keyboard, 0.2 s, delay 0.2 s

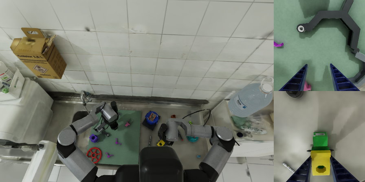R 179 1139 203, 0 100 0, 71 0 -71, 38. L -194 1114 314, -5 100 -6, -59 2 81, 48. Camera 1170, -1 88 48, 100 1 0

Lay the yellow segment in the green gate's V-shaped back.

R> x38
